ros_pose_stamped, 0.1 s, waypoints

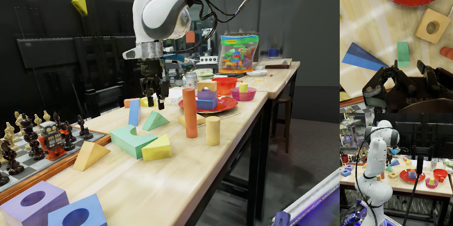R 531 300 77, -1 1 -100, -99 -16 1, 58. Camera -72 596 275, 82 -48 -32, -52 -85 -8
pose: {position: {x: 0.5310, y: 0.3004, z: 0.0771}, orientation: {x: 0.761, y: -0.649, z: -0.008, w: 0.000}}
gripper: {position: 0.0580}

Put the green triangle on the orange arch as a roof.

pose: {position: {x: 0.5373, y: 0.3042, z: 0.0663}, orientation: {x: 0.771, y: -0.636, z: 0.003, w: 0.000}}
gripper: {position: 0.0573}
